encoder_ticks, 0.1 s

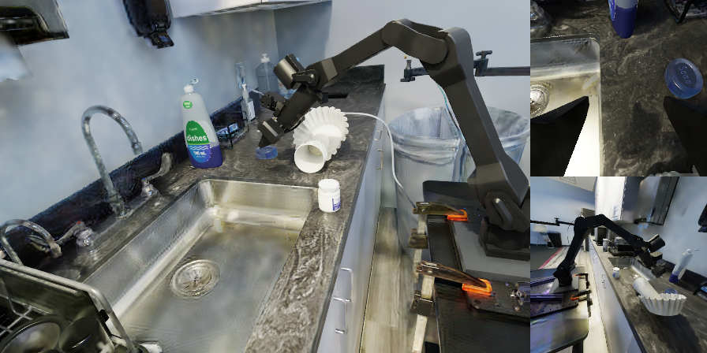R joints -25 118 93 -22 -14 -11, 518 -194 106, 71 -6 -70, -12 -99 -5, 72. Camera 206 542 401, 37 -81 -45, -93 -35 -13
1764,3386,3109,1796,1883,1923,72

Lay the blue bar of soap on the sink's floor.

1706,3527,3278,1794,1833,1873,73
